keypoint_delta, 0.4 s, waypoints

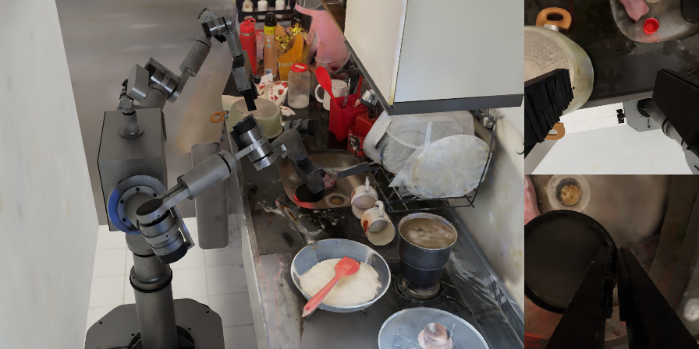R 180 1192 1616, 33 94 13, 39 -1 -92, 4. L -35 990 1903, 26 97 -1, -3 -1 -100, 72. Camera 1196, 0 56 83, 100 0 0

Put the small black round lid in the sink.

R502506501503500495499500504 L500500499501500502499500502
